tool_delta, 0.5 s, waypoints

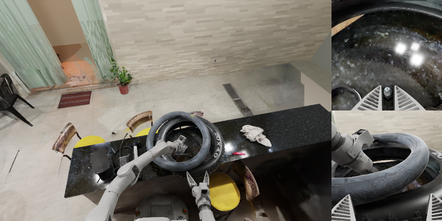R 200 1113 421, -1 35 94, 100 0 1, 119. L 150 1246 704, 40 77 49, 77 0 -63, 16. Camera 1269, -1 75 67, 100 1 0

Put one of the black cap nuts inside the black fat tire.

L504498502501501500515
